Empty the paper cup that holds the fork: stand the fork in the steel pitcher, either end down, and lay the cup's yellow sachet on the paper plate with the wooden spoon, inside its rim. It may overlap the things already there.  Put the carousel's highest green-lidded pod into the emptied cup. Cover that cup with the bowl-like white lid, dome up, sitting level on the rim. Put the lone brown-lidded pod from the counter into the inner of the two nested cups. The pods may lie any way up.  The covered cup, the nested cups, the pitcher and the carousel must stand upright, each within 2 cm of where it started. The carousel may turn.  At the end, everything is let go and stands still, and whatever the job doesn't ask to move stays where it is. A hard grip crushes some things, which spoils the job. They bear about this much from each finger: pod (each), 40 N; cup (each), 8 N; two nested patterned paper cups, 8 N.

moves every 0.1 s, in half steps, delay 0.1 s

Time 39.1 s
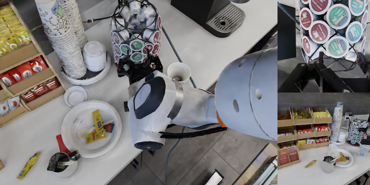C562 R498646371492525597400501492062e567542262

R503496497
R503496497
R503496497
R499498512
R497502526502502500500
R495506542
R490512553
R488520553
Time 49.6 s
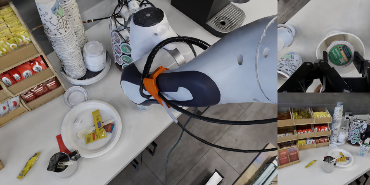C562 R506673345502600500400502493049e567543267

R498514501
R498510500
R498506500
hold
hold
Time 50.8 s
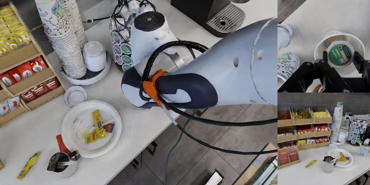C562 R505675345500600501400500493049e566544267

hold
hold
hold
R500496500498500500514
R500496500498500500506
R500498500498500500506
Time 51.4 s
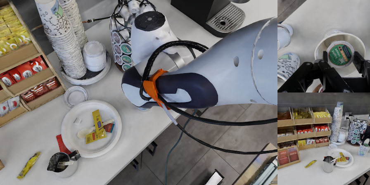C562 R505675346500600501400500493053e566544267

hold
hold
hold
hold
hold
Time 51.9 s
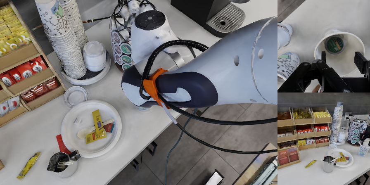C562 R505674346500600500400500493055e566544267

hold
hold
hold
R500480500
R500462502
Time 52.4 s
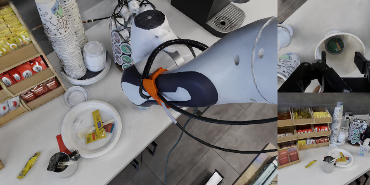C562 R505674345501600500400501493055e567544267

R465428501501494502533
R430400500503490503533
R381416498507478504531
R346446495511470505522
R327498497512462503513
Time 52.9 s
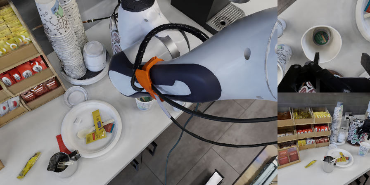C562 R494661346498600501401498487080e566543266

R322540502512460503500
R325578513512458501500
R327598523514458502500
R337614530518460503500
R346620530517460504500
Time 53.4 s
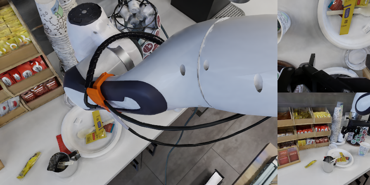C562 R464666342493600503407495463088e553552271

R373614527515470504500
R395604524514480503500
R424578524512488501500
R443556522510494501500
R460532519510496501500
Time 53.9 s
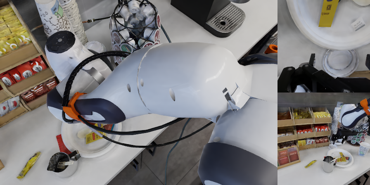C562 R445684343491599506414495450088e540567277

R473516516510496501500
R482508512508496500500
R487506509508498500500
R490508508508498500500
R492510506506498500500
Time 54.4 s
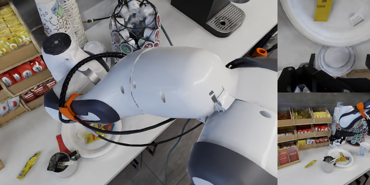C562 R442686345490599507414495449088e537570279

R493512504506498500500
R495510505
R497506505
R499500506
R501498504
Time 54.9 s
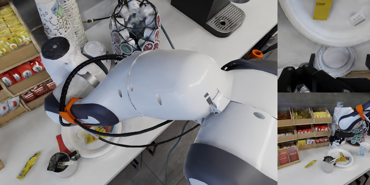C562 R441687345490599509416496447088e536571279

R501496502
hold
hold
hold
hold
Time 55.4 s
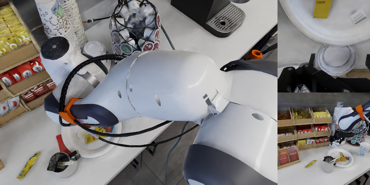C562 R441687346490599510415496448088e536572278

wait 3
R498508500
R496518501500502500500
R489534503
R482546506502504500500
R482550508
R483548510
R485538509
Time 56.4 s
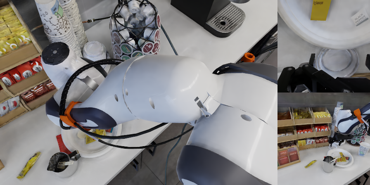C562 R440692345490599510414497449088e534574279

R489528510
R492516508
R492508506
R492504506
R493504504
